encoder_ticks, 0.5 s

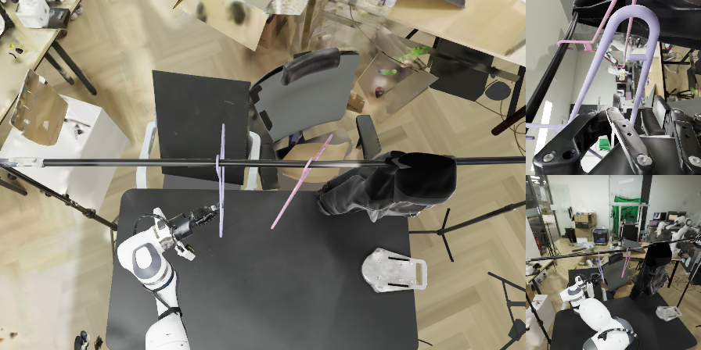R joints 15 24 9 -89 -97 96 22, 757 27 561, 51 -86 1, 1 -1 -100, 43. Camera 464 -125 1926, 29 1 -96, 5 -100 0
2216,2322,2148,1041,946,3139,2298,43

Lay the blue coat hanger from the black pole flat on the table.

2209,2329,2147,1060,947,3161,2280,0
